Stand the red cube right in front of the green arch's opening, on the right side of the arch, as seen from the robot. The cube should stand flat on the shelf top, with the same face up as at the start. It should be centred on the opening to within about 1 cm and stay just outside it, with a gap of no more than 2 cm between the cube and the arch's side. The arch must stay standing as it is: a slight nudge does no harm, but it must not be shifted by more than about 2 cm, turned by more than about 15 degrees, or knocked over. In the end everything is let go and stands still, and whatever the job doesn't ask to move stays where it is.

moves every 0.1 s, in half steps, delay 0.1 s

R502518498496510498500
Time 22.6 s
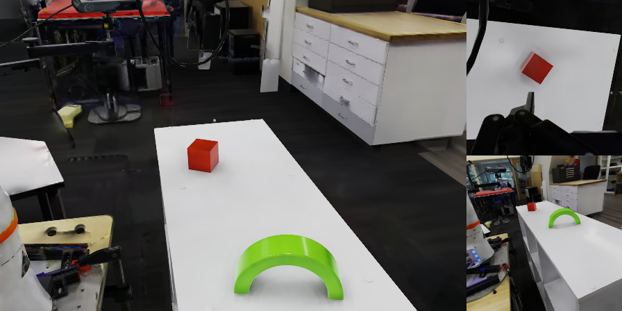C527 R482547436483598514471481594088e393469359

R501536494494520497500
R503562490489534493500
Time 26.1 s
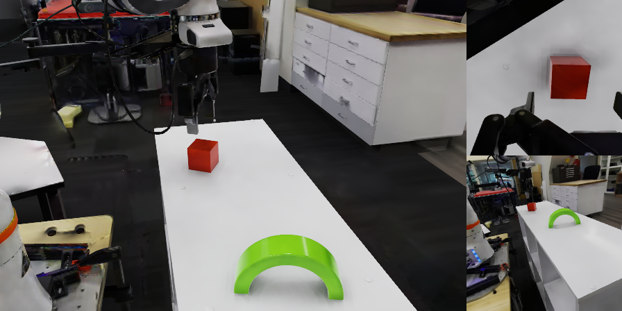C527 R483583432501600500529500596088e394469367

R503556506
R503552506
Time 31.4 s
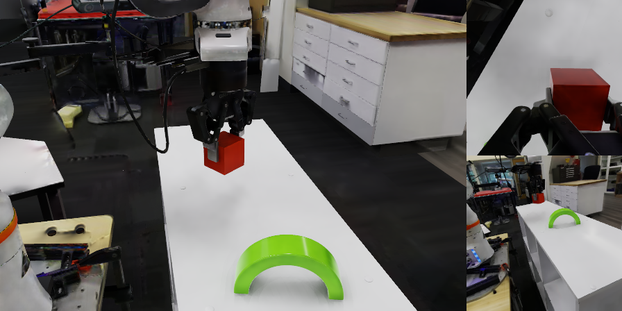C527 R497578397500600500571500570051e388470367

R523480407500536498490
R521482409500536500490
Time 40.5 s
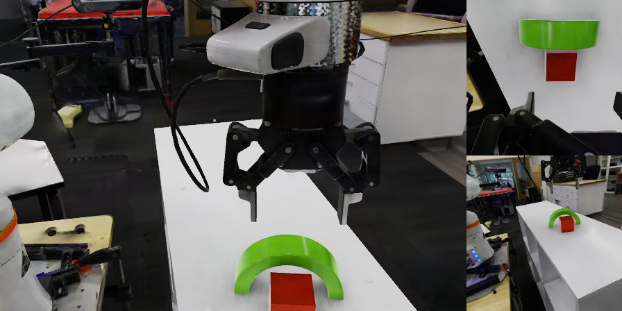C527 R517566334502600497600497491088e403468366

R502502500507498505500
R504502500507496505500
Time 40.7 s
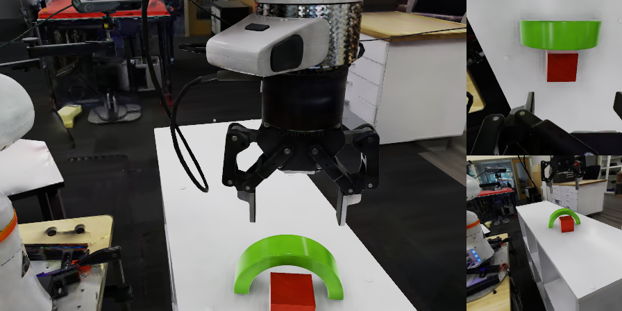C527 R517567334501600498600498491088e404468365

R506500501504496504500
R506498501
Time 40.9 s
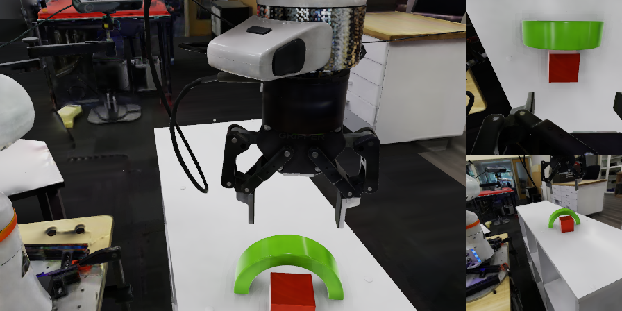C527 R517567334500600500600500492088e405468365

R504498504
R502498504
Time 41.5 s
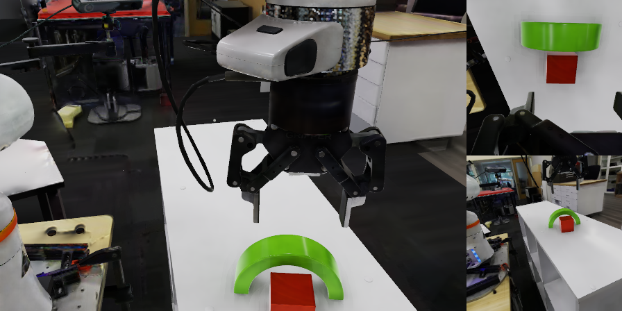C527 R518567334500600500600500493088e406468364

hold
hold
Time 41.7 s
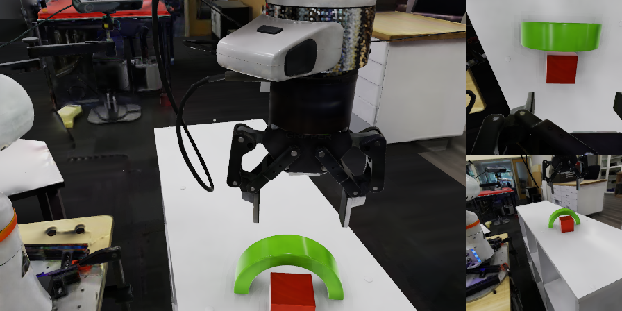C527 R518567334500600500600500493088e406468364

hold
hold
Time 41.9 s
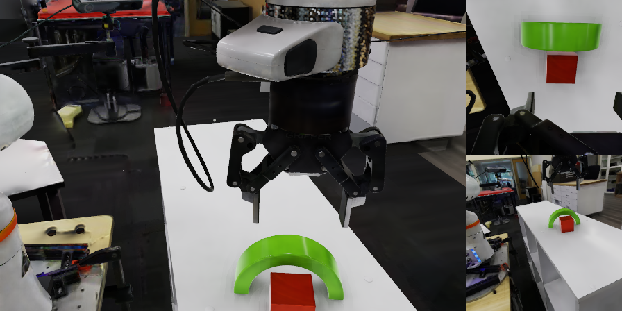C527 R518567334500600500600500493088e406468364

hold
hold
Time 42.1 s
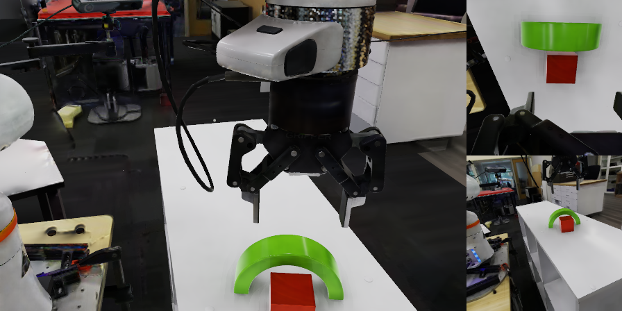C527 R518567334500600500600500493088e406468364

hold
hold
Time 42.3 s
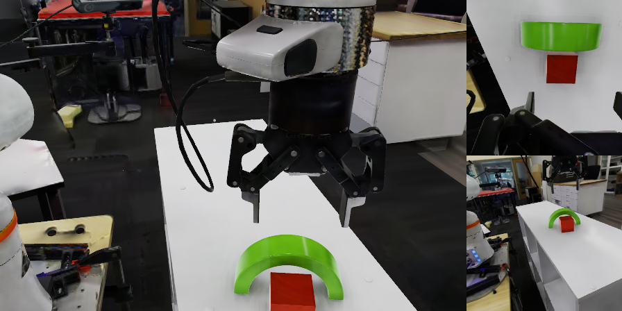C527 R518567334500600500600500493088e406468364

hold
hold
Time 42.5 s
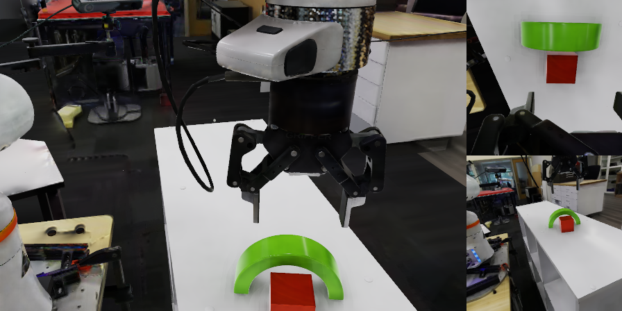C527 R518567334500600500600500493088e406468364

done
